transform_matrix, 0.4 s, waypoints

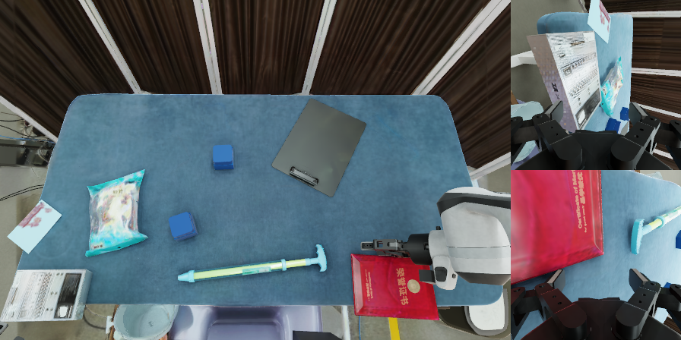R 329 -352 38, 6 66 -75, 5 75 66, 82. L 93 518 108, 86 -21 -46, 45 -11 89, 84. Camera 223 -23 831, 38 1 -92, 5 -100 1
right matrix: -0.997 0.046 0.057 0.329 0.072 0.747 0.661 -0.352 -0.012 0.663 -0.749 0.038; gripper: 0.082
left matrix: 0.236 0.451 0.861 0.093 0.972 -0.107 -0.210 0.518 -0.003 0.886 -0.464 0.108; gripper: 0.084

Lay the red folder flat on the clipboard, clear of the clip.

right matrix: -1.000 0.013 0.006 0.299 0.014 0.765 0.644 -0.346 0.004 0.644 -0.765 0.036
left matrix: 0.142 0.433 0.890 0.064 0.990 -0.063 -0.127 0.522 0.001 0.899 -0.437 0.091
